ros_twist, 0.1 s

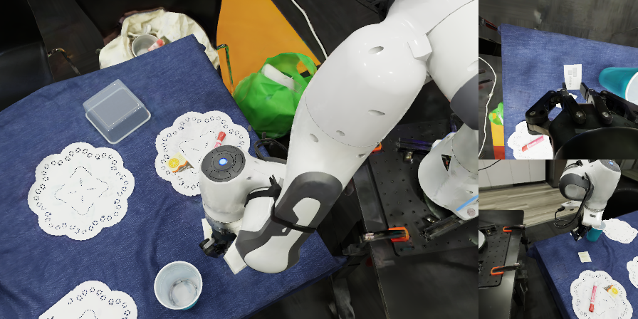R 490 64 86, -1 13 -99, 89 46 5, 37. Camera 515 322 1090, -6 -42 -91, -99 15 0

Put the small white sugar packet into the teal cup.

twist: {linear: {x: 0.027, y: 0.015, z: 0.071}, angular: {x: 0.40, y: -0.21, z: 1.15}}
gripper: {position: 0.000}
